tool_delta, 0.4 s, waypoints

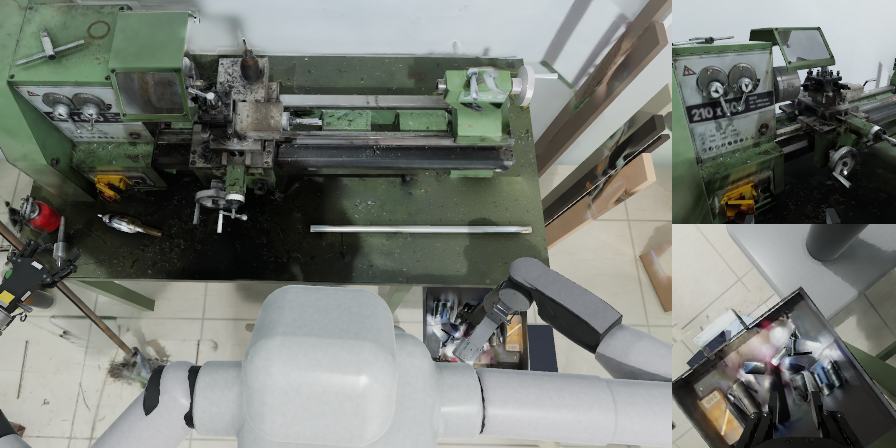R 302 1138 133, -13 98 -16, -76 0 65, 30. L -539 885 250, 47 25 85, 88 0 -48, 70. Camera 1133, -1 95 32, 100 1 0

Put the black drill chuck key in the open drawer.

done
